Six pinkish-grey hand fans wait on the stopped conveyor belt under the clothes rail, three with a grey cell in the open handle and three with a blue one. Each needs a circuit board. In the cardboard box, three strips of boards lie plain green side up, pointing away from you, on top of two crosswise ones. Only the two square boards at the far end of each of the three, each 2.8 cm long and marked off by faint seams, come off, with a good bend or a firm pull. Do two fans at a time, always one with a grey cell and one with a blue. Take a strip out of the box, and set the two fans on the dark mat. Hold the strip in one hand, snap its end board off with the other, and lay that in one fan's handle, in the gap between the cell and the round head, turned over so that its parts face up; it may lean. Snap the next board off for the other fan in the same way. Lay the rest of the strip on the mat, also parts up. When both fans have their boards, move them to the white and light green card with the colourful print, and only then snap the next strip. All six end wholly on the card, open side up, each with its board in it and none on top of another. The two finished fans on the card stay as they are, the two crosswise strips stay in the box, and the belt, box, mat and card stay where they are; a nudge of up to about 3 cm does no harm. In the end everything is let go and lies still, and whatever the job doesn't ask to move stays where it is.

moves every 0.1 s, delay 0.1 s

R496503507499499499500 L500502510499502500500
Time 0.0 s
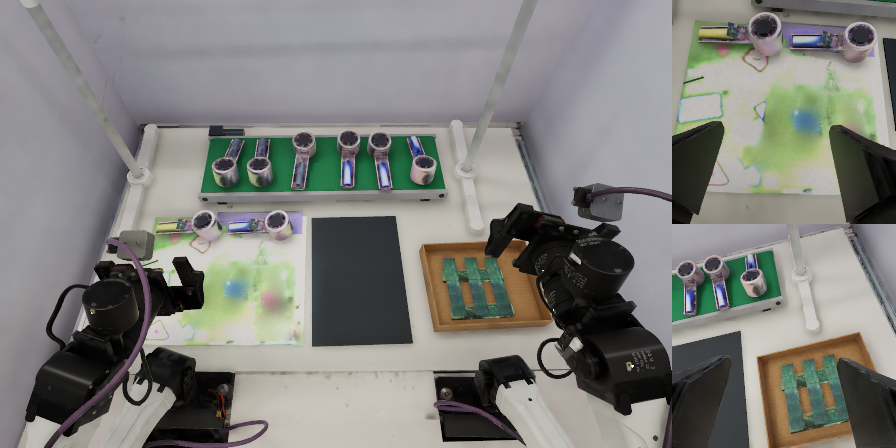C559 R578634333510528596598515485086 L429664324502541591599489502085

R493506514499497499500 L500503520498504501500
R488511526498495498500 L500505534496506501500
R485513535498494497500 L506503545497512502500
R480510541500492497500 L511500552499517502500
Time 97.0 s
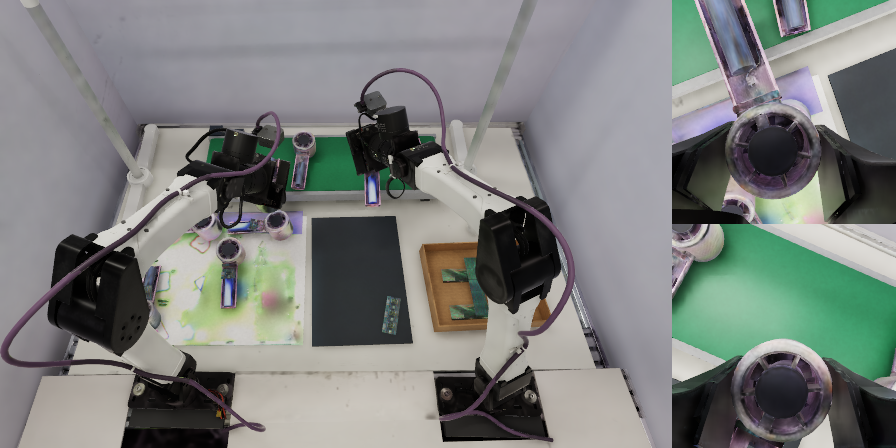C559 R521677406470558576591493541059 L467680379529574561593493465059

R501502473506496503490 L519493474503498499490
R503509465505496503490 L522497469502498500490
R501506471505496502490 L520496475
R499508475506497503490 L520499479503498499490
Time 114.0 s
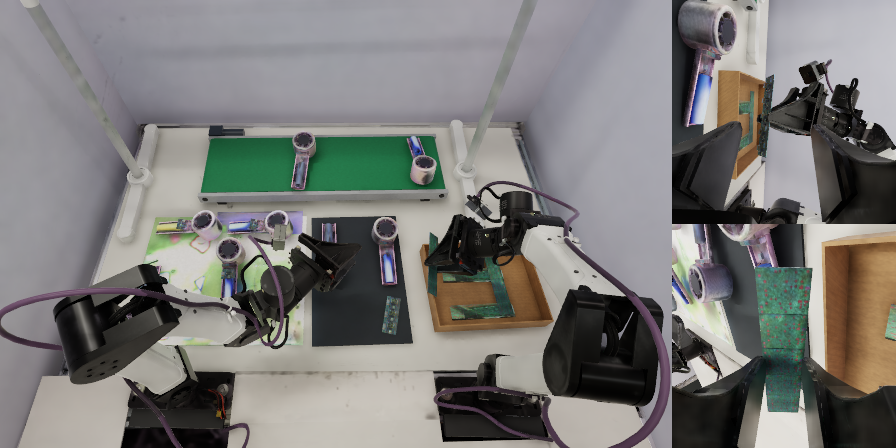C559 R553690343434569530570571491027 L510676341563510577511401504056

R452460512507503537490 L504483495502501491500
R454458513508502537490 L504487495502501494500
R455458512509502537490 L504489494502502496500
R459457512509501535490 L503492495502502497500
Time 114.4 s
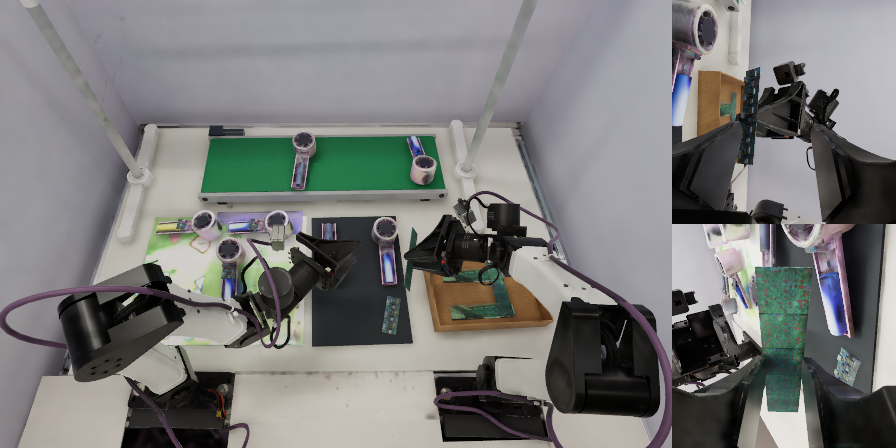C559 R541686345420548537547588488027 L511673341562505578503400503056

R468458511510500529490 L502496497
R473458511511500525490 L501497498
R478463509510499522490
R480469505508499519490 L501502499
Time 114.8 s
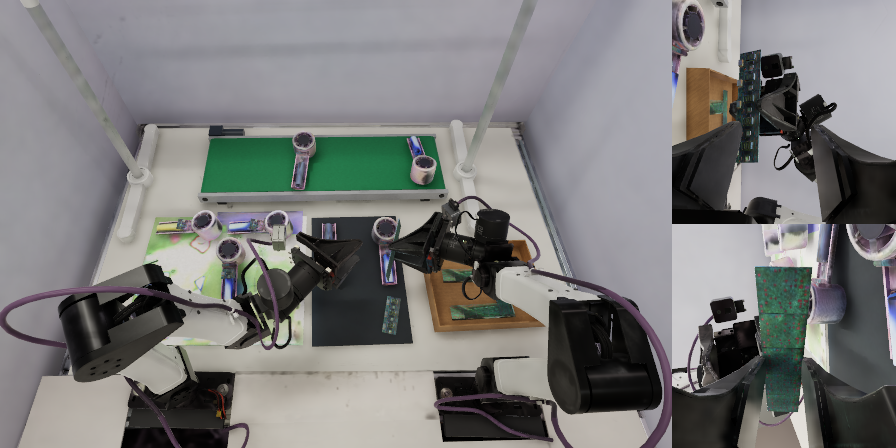C559 R532681347413526542524597490027 L511671341563502577500400502056

R483473504507499516490 L500502499
R486474503508499514490
R491478504508500510490
R492481503507500509490
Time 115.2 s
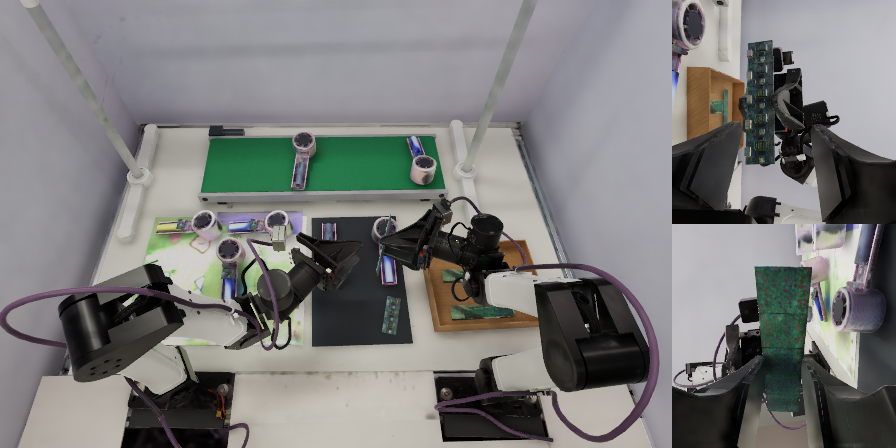C559 R527677348411513543510599491027 L511671340563502577501400502056

R492483503507501509490
R491485502506500509490
R492488502505501508490
R495487502506501506490
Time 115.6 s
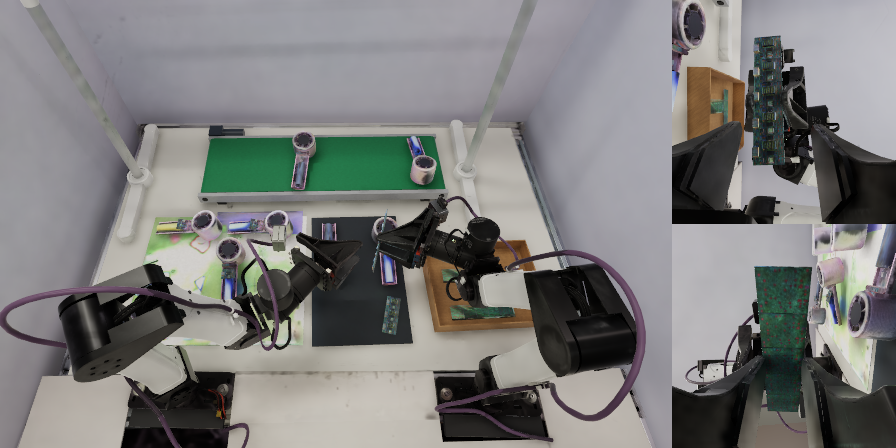C559 R524675349410506543503600492027 L511671340563502577501400502056

R497487501506501504490
R498489501506500503490
R499492500505500502490
R499493500504500502490
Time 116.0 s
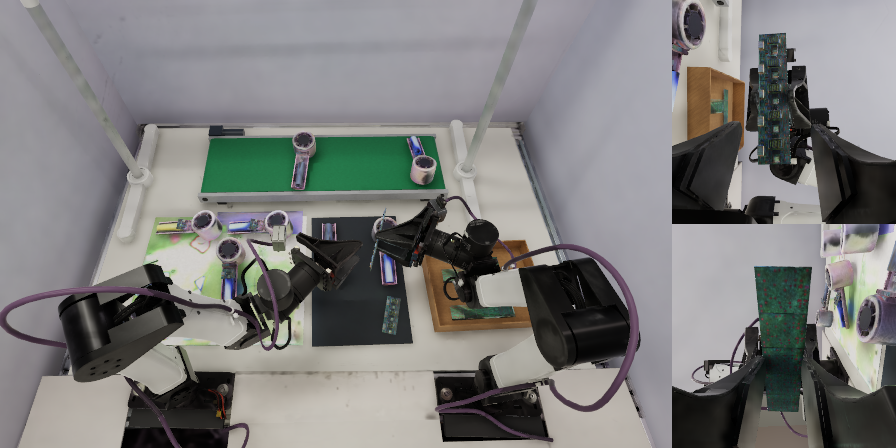C559 R524673349410503544500600494027 L511671340563502577501400502056

R499495500504500501490
R499496500503500501490
R499498500
hold
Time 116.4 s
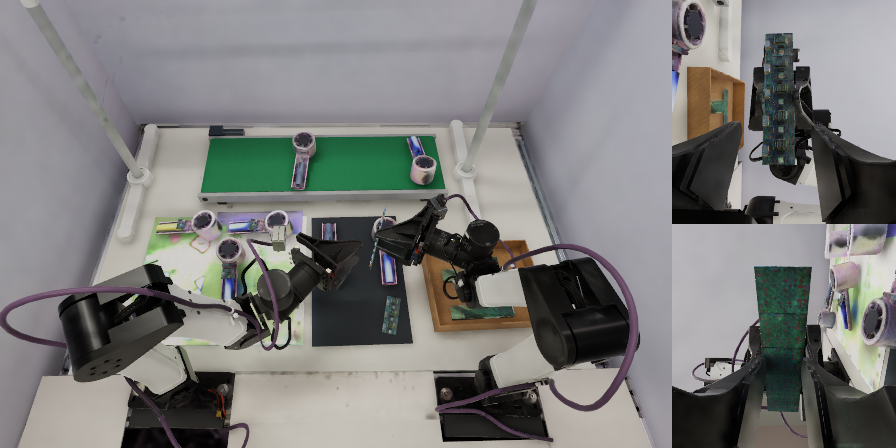C559 R523671349410501544499600497027 L511671340563502577501400502056

hold
hold
hold
hold
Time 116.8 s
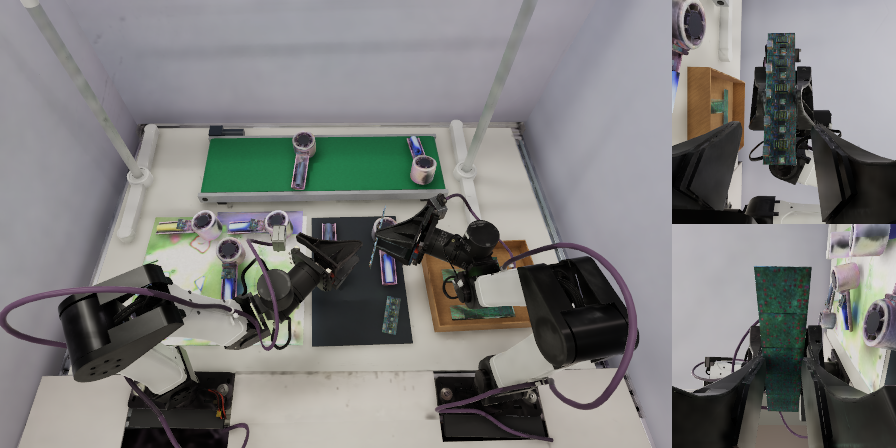C559 R523671349410500544499600498027 L511671340563502577501400502056

L506499498499500500500
L510499496
L514497495498500499500
L514495497
L514493502498498497500
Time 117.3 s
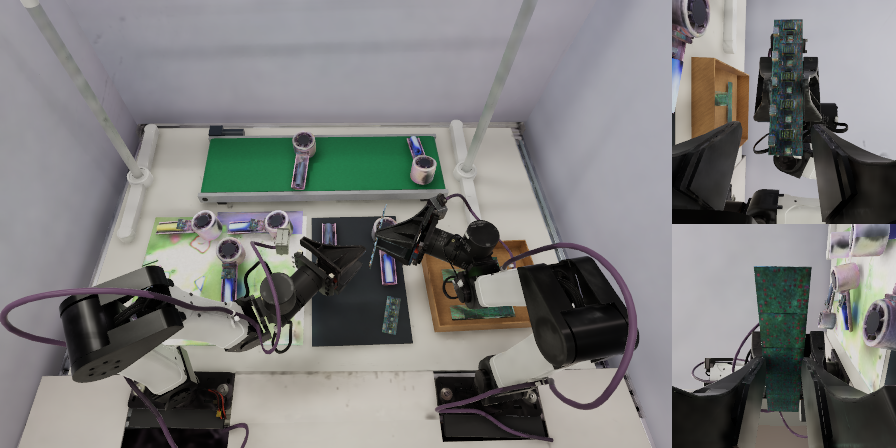C559 R523671349410500544499600498027 L513673338565504576503400503056

L513492504499498497500
L513492504499497497500
L513492503499498497500
L512492503499498497500
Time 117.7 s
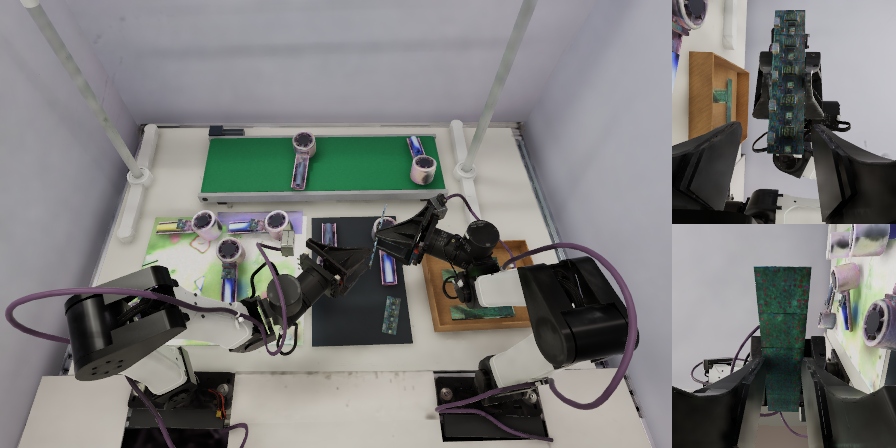C559 R523671349410500544499600498027 L516673337565505576503400504056

L509492504499498497500
L506493505500497497500
L505493505500498497500
L505492505500498497500
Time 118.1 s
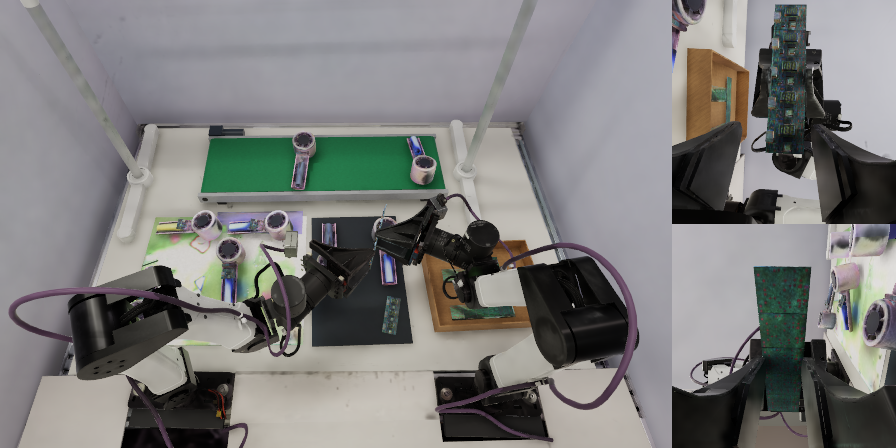C559 R523671349410500544499600498027 L517673336565506576503400505056

L505491505500498496500
L505492504500498497500
L503495503
L501498501
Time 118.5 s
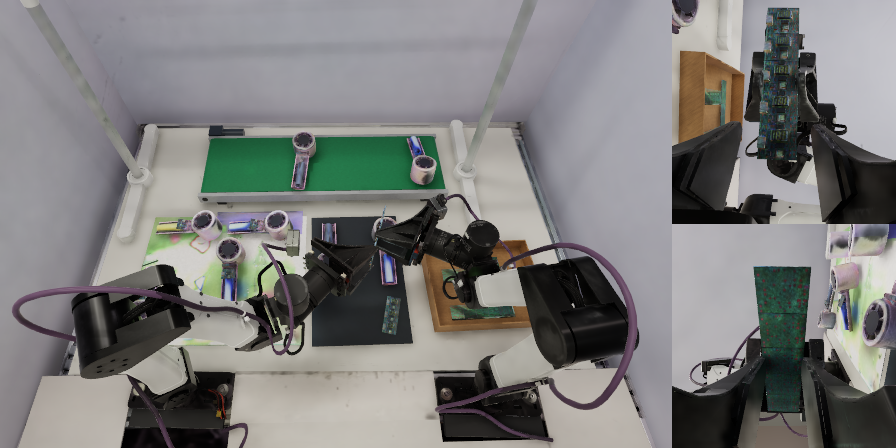C559 R523671349410500544499600497027 L518671337564504577501400505056

hold
hold
hold
hold
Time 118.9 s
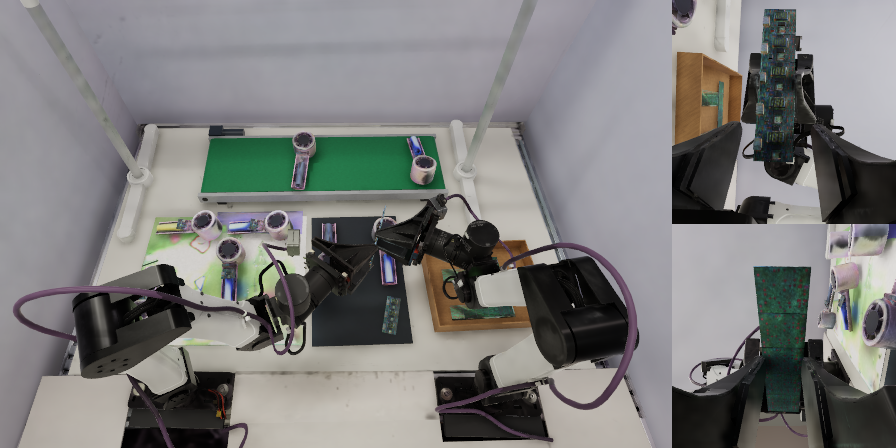C559 R523672349410500544499600497027 L519671338563504577500400505056

L500500500500501500460
L500500500500501500460
L500500500500501500460
L500499500501501500473
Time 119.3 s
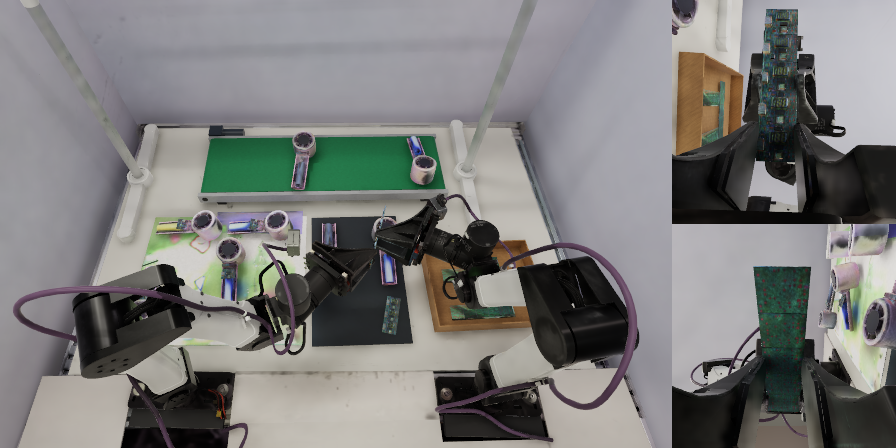C559 R523671349410501544499600497027 L519671338563504577501400505028

L500499500501500500473
L500499500501500500473
R500500500501500500527
R500500500501500500527
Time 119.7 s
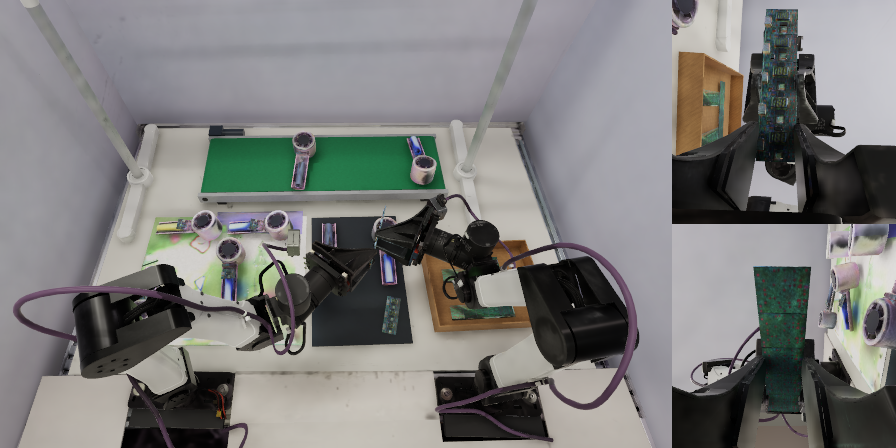C559 R523671349410501544499600497028 L519671338563504577501400505028

R500500500501500500526
hold
hold
hold
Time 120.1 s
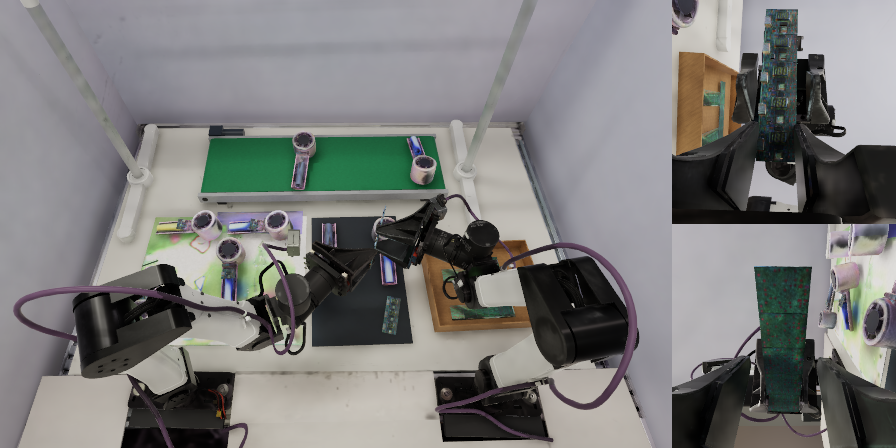C559 R523672349410501544499600497054 L519671338563504577501400505028

hold
R507499498
R513499497
R522499495500500495500 L499502498501500504490
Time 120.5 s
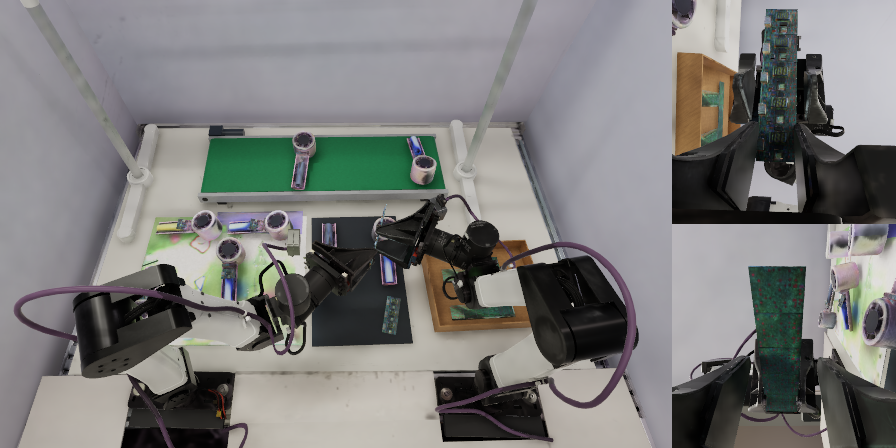C559 R524672349410501545499600496054 L519671338563504577500400504028

R528498494501500491500 L499505497502500508490
R522497493500499484500 L497509496504499516490
R514500492499498478500 L496512494506498522490
R506505496495498473500 L495512493508497526490
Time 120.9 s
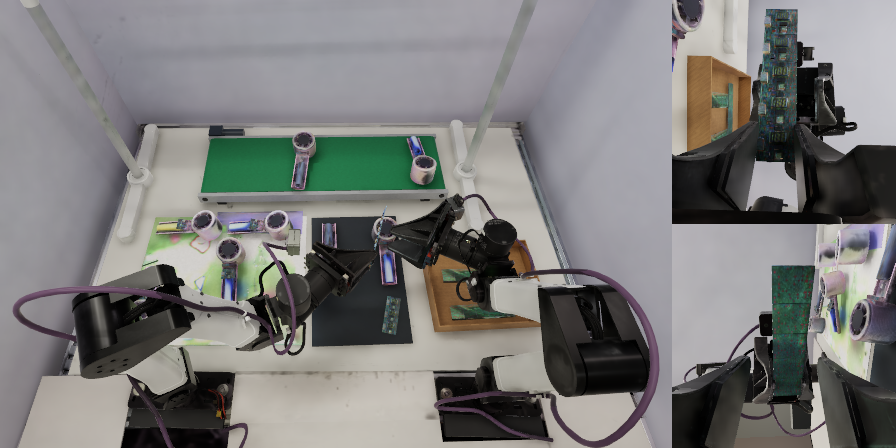C559 R531670349413507549507600499054 L518673337563507577508400502028

R503509498492500471500 L494512493509497528490
R502514498490502469500 L493515495509496530490
R500515496489503468500 L491516496509495532490
R499513497491504468500 L490517496509495532490
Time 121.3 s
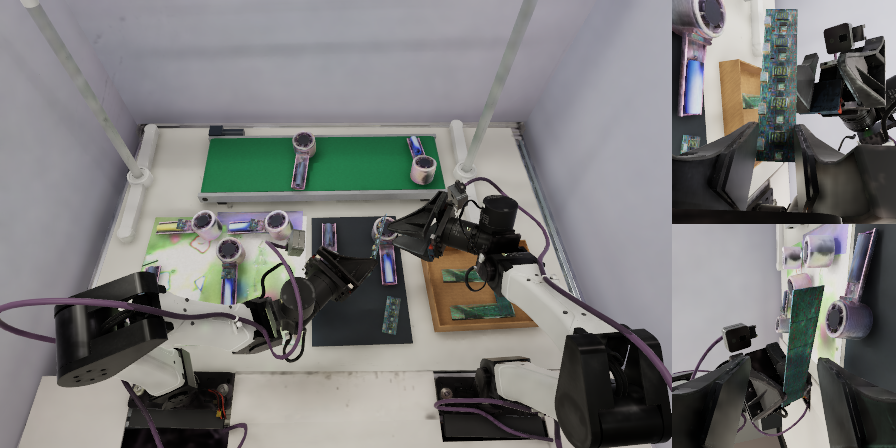C559 R531670350418532548535594497054 L518676334560515578534406492028

R500508498493505467500 L490517496510495533490
R499505500494505467500 L488517496510495533490
R499504502495506467500 L487517497510494533490
R498506504494506467500 L486516497510494532490
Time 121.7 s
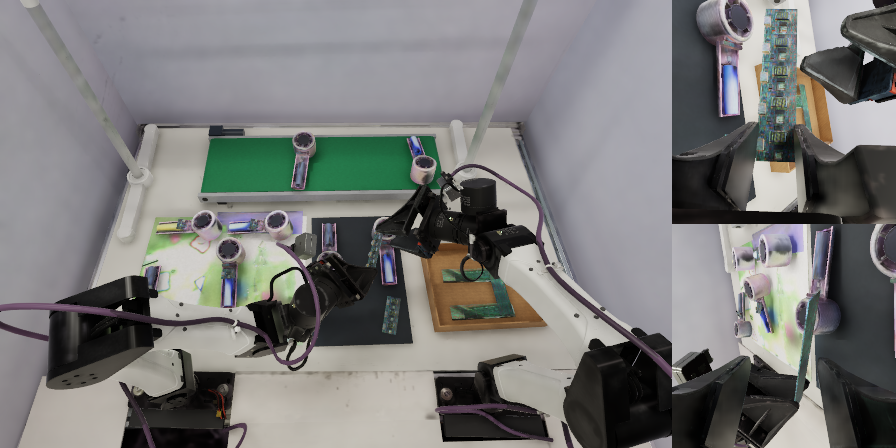C559 R527670351432556548560579493054 L518680332554523581558420484028

R498509504494507467500 L485515497510494532490
R498509504495508467500 L485516497510494533490
R499508505496508468500 L484518498510493534490
R500509506497508468500 L484520498510493535490
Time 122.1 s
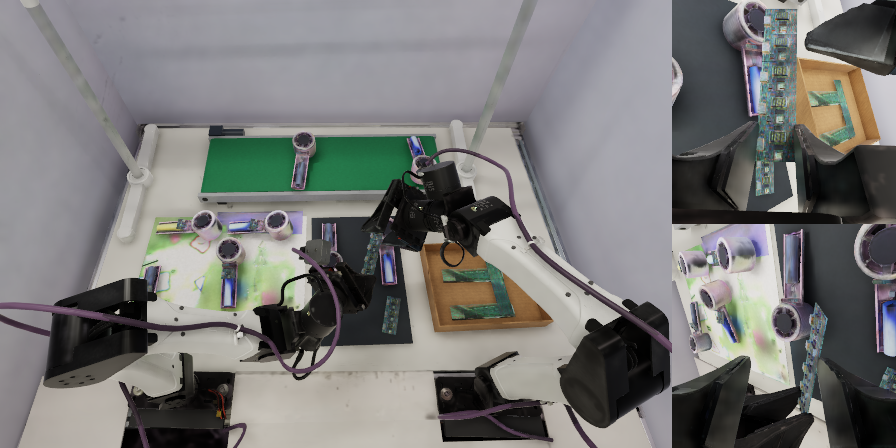C559 R522672352449573546578561489054 L517682330547526584574436478028

R501509507497509468500 L482521498511493535490
R502510507497509468500 L481520497511493535490
R504510505497509469500 L481517498511493533490
R509506503498509476500 L482512499509494526490
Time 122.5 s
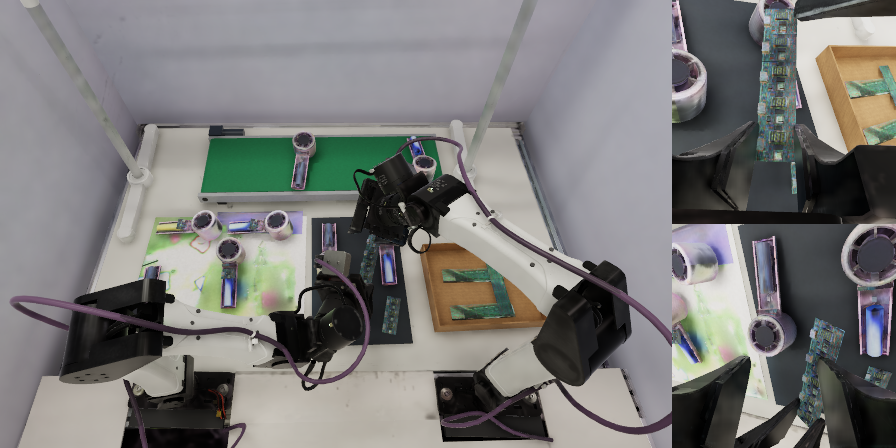C559 R517676354473585545593536488054 L516687328538530588589461475028

R512505502499509479500 L482509500508494523490
R513502501499509483500 L482507501507494520490
R510500503500508485500 L485506500507494518490
R507501502500507486500 L487506500506495517490
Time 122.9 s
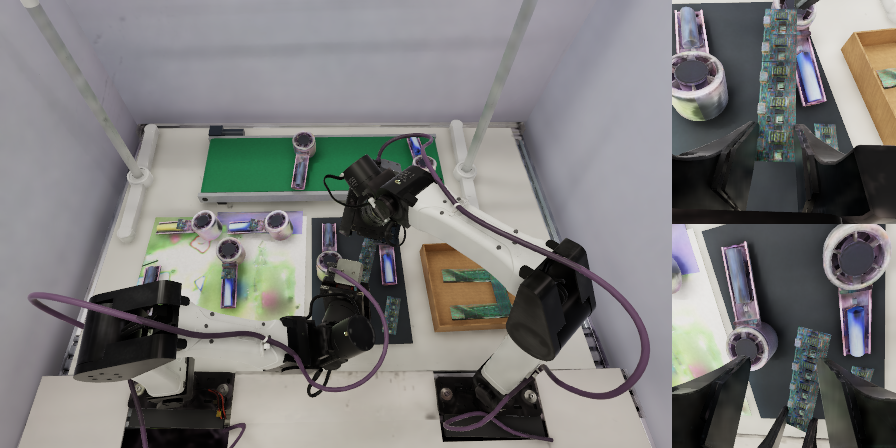C559 R516680355491589544597517484054 L515689328531531590595479475028

R508500501499506488500 L486505500506495515490
R507499501500506488500 L487503500506495515490
R507498501500506488500 L487503499506495515490
R507497501500506490500 L488502500505496513490
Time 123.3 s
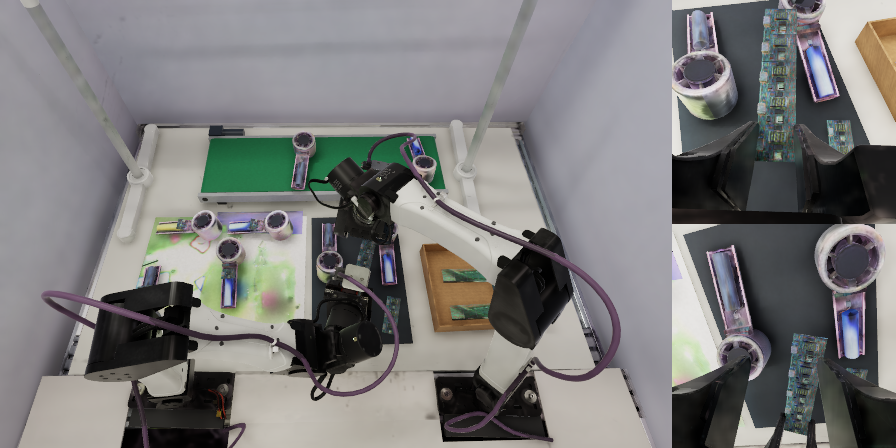C559 R515683356503590543598506482054 L514691327526531592596491475028

R508496499500505492500 L487501500505496510490
R510493499500505495500 L487500501504496508490
R510491499501505496500 L488499501504496507490
R508490500501504497500 L489499501503496506490
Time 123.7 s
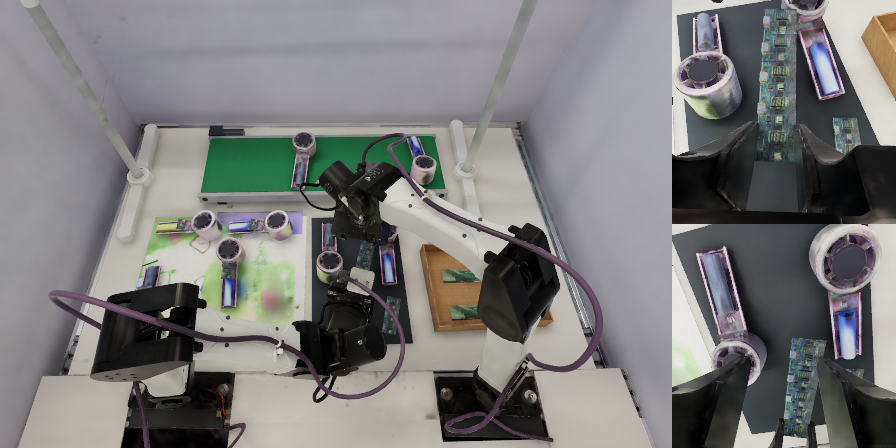C559 R515684356507590542598501481054 L514692327525530592597495475028

R507490500501504498500 L489499501503497506490
R506492500501503498500 L491499501503497505490
R505496499500502498500 L494499501502498503490
R504498498 L496500501
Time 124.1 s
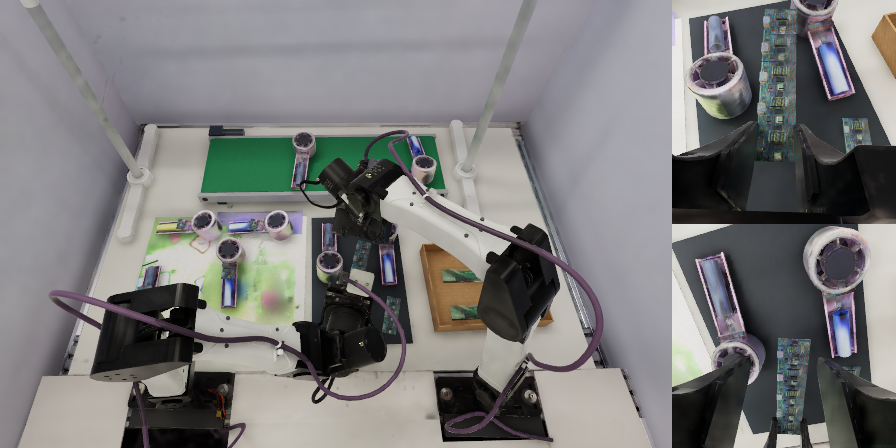C559 R516682356509590543598500479054 L512692327522529593597500477028

R502499499
hold
hold
hold
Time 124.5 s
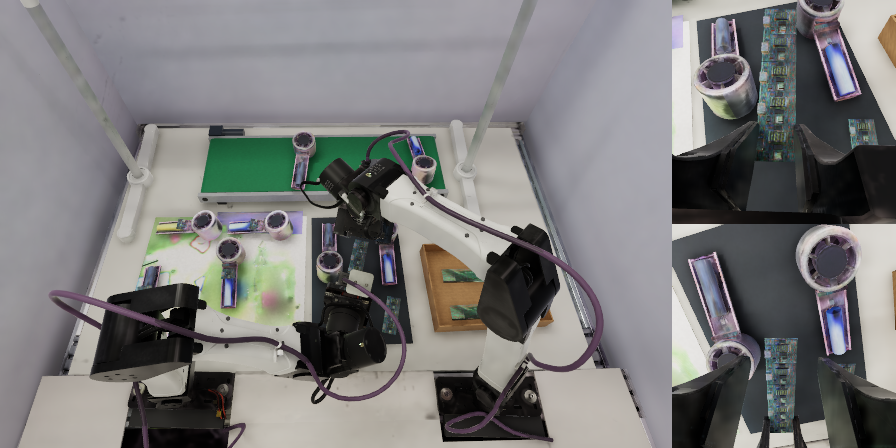C559 R517681356511590543598498478054 L511691327520528594598501478028

R499506501
R498511501499499502500
R498516501
R498520500
R499521499
R498519499498499502500
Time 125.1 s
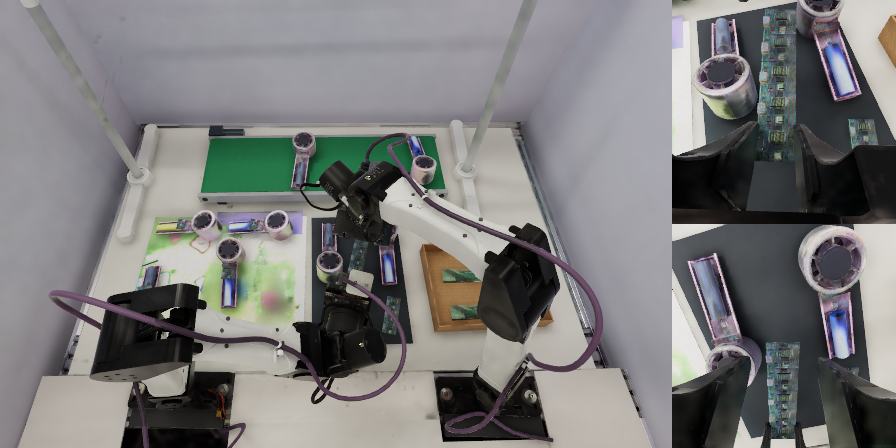C559 R517684356511590543598499478054 L511691327520528594598501478028

R498518500498499502500
R498516499497499502500
R498516498497498502500
R498518497497498502500
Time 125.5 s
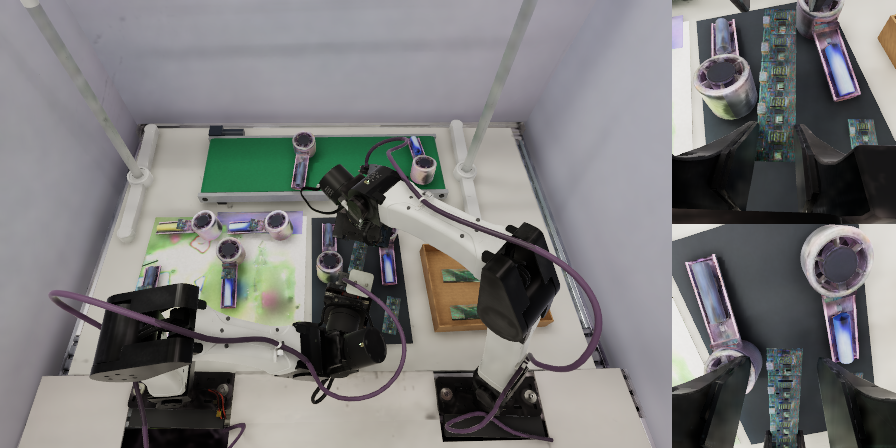C559 R517686357510589544598500478054 L511691327520528594598501478028

R499519496496498501500
R499516496496498501500
R498512497497498502500
R498512497497498501500
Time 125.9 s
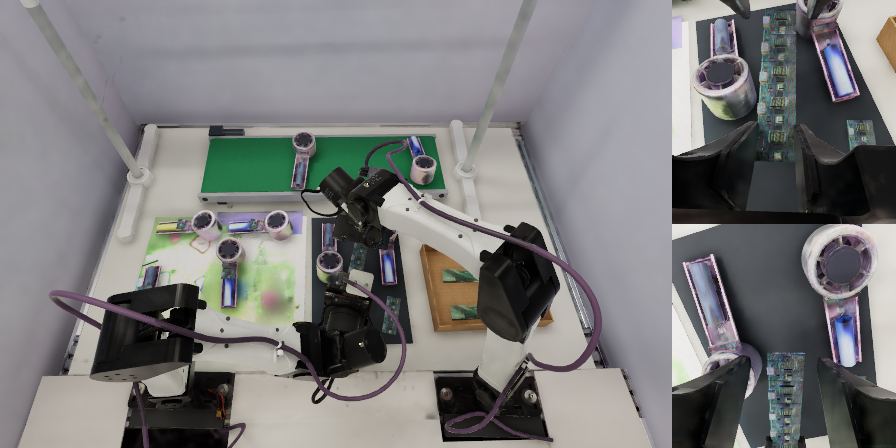C559 R517688357510589544598500478054 L511691327521528594598501478028

R499512496496498501500
R499510496496498501500
R499507498497499501500
R500504499
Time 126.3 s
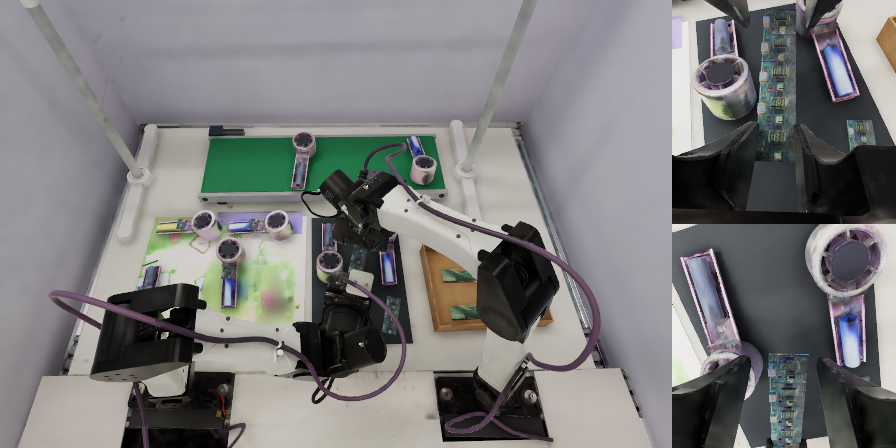C559 R516690356508590542598501479054 L511691327521528594598501478028

R501502500
hold
hold
hold
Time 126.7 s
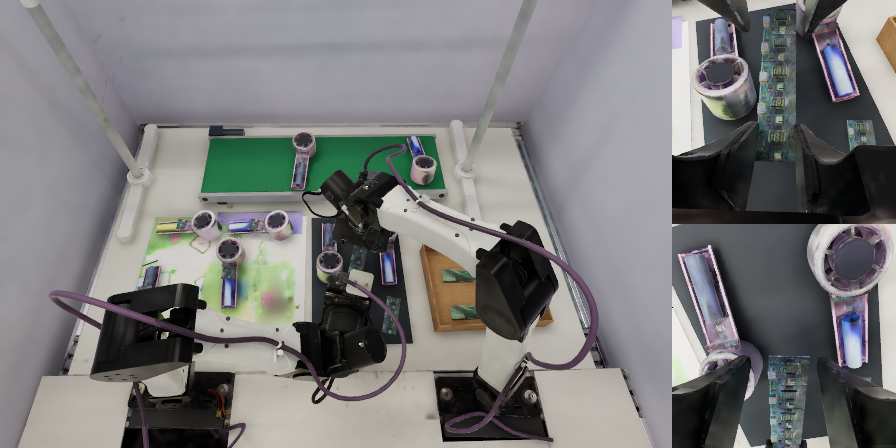C559 R516691356508591541598501479054 L511691327521528594598501478028

hold
R501499500501500499460
R501499500501500499460
R501499500501500499460
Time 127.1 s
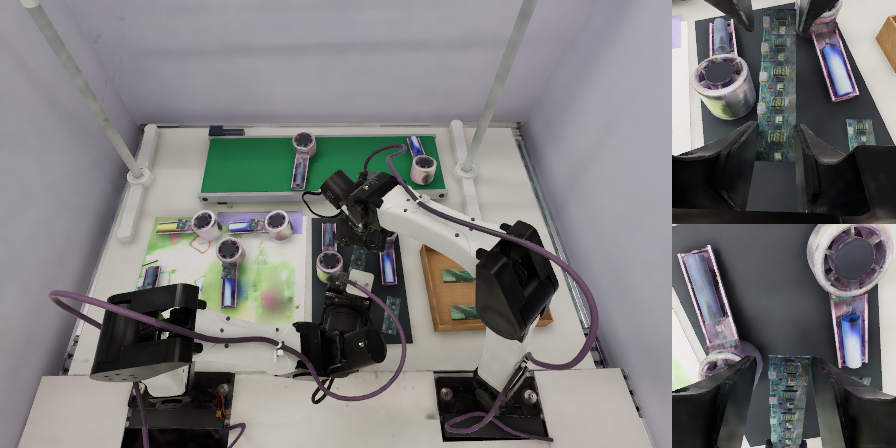C559 R516691356508591541598501479036 L511691327521528594598501478028

R499499500501500500474
R499499500501500500474
R499499501501500500474
R499498500499501501490
R499498499498501501490
R498497495494500502490
R497496491490500503490
R496495489484500504490
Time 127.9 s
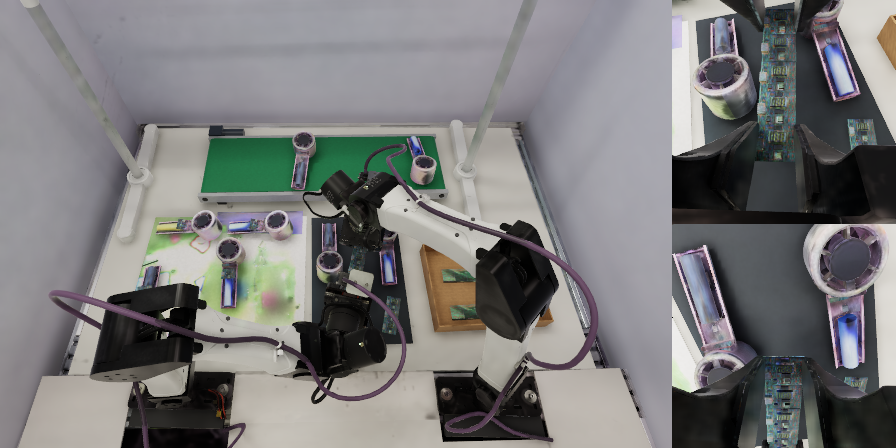C559 R517691355508591540598500479027 L511691327521529594598501478028

R495493488480500505490
R494492487476499506490
R494491486475498507490
R493489485474497508490
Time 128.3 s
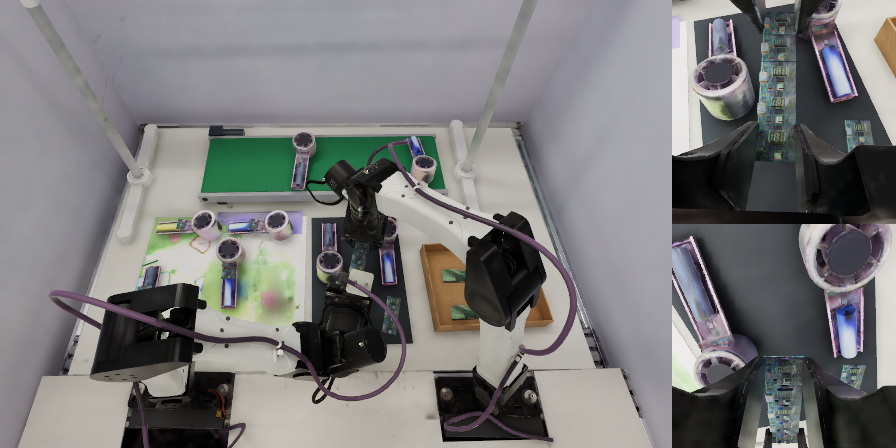C559 R517692355507596526597499477027 L511691327521528594598500478028

R493488484473497508490 L498502499
R494487485475498507490 L498502499
R495486486476498507490 L498503498499501503490
R497485489481498506490 L499504498498502503490
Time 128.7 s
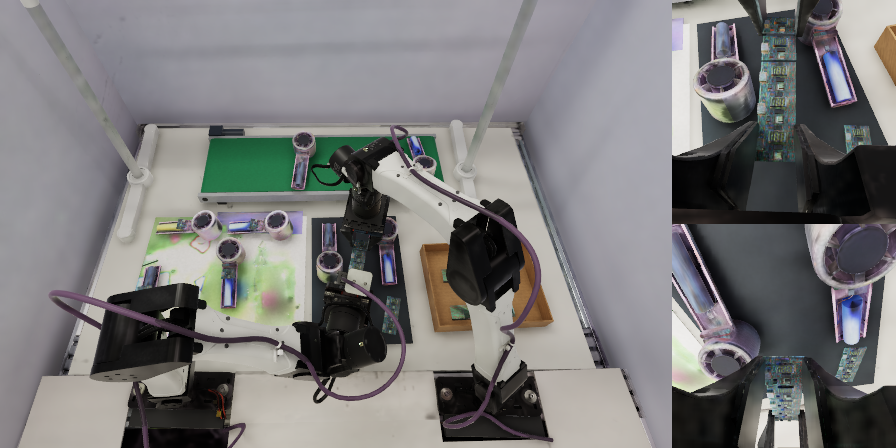C559 R516692356502600503597499478027 L511690328520527594598498480028

R498482493485499506490 L499504497498502503490
R499482497490499504490 L499504497498502503490
R499481501494499504490 L499504497498502503490
R492484498501497503490 L499505497498502503490
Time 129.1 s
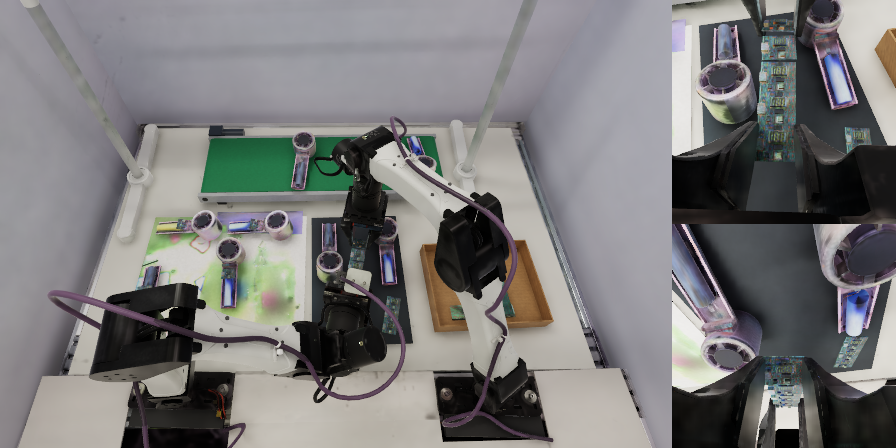C559 R516692356500600494598499479027 L511690328519526595598498481028

R486487494507495502490 L500505498499502503490
R473492485512492500490 L501497501
R462493482519489500490 L502493503503497496490
R458491496525488500490 L501492503504496495490
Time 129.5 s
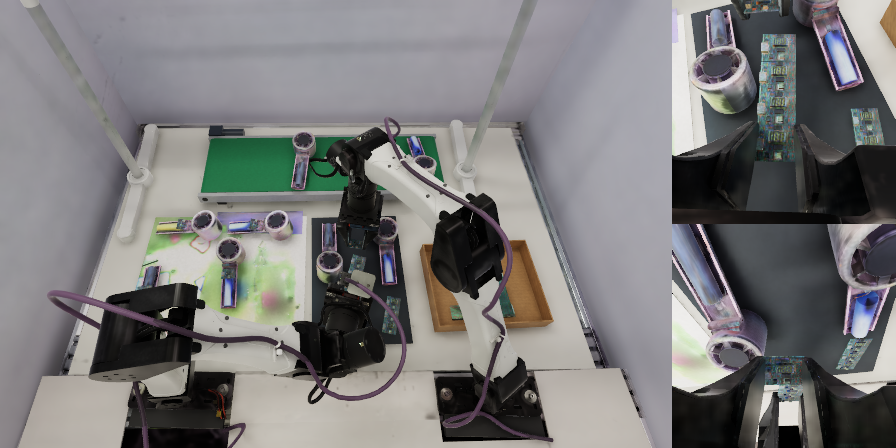C559 R512693355501600497599499484027 L510694326522533592597504475028

R462491510526490501490 L502490504504496494490
R474492522523495501490 L502489504504496494490
R487496528519497501490 L501491504503496495490
R494499528516498500490 L501494503502497497490
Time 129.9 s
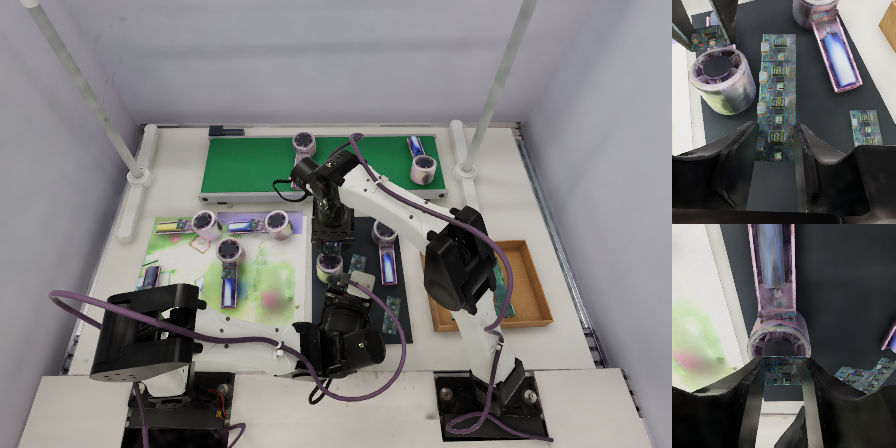C559 R500693354499599517600501498027 L511693327522531593597503476028

R496501524514497499490 L501496502501498498490
R497502520512496499490 L502497501
R498502517510496499490 L502498500
R499501514508497499490 L502499500
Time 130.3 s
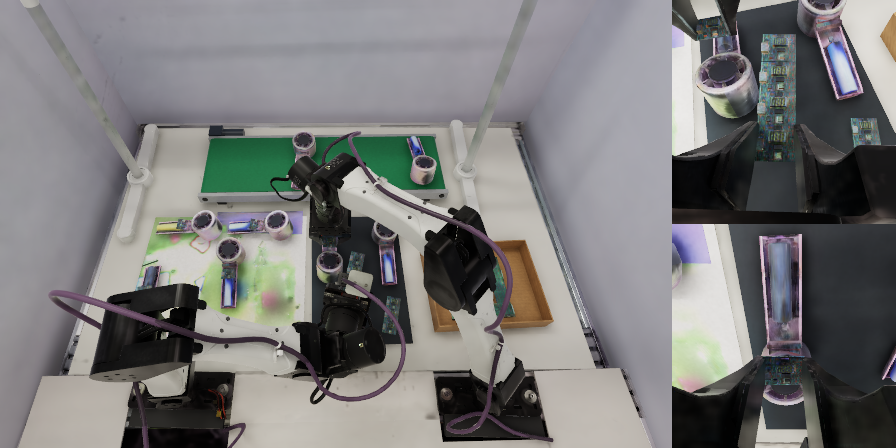C559 R498695360499596528600501500027 L510692327520529594598502479028

R499500513507497499490 L503499500
R499500512507497499490 L502499500
R500502512507497498490 L502499500
R500502510506497498490
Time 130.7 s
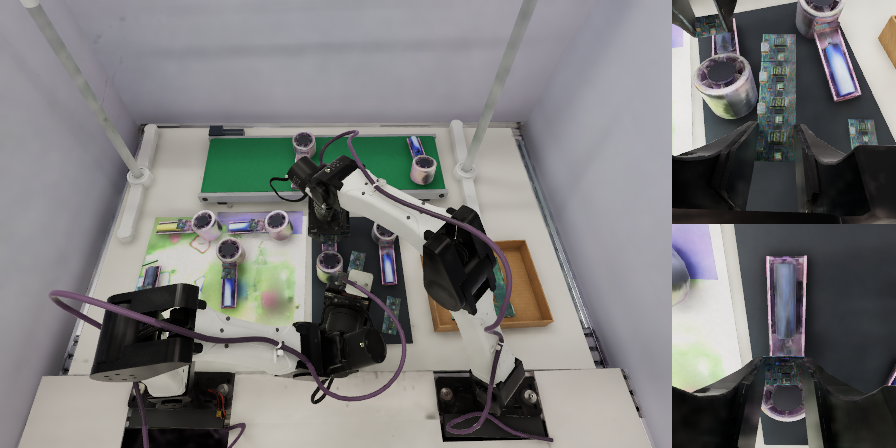C559 R498696363498595533600501502027 L511691327520528594598501479028

R500499508505498498490
R500498506503499499490
R501499503
R501499503
